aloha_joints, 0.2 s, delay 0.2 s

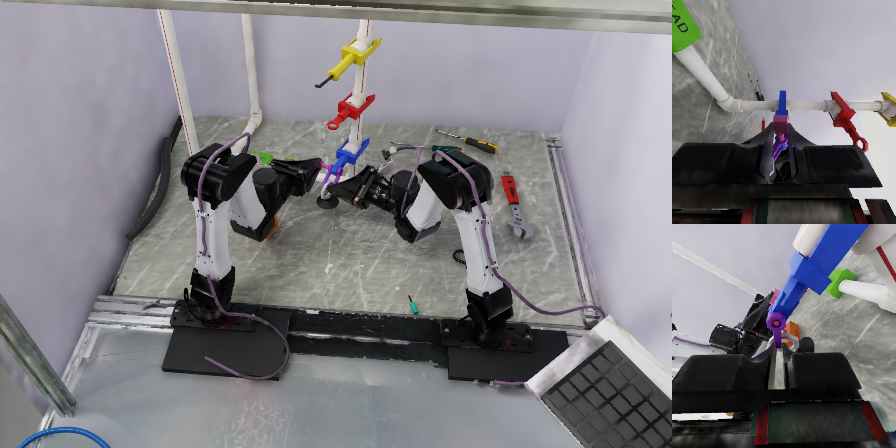R joints 37 120 43 81 -25 60, 325 63 130, 47 88 7, 50 -20 -84, 10. L joints -22 103 22 81 -1 -89, 380 117 154, 94 -35 1, -2 -1 100, 19. Camera -740 -45 1165, 67 7 -74, 9 -100 -1
[-0.381, 1.797, 0.388, 1.411, -0.024, -1.550, 0.22, 0.643, 2.094, 0.749, 1.415, -0.439, 1.039, 0.11]

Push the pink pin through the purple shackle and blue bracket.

[-0.397, 1.799, 0.387, 1.414, -0.028, -1.558, 0.00, 0.651, 2.093, 0.747, 1.411, -0.434, 1.039, 0.00]
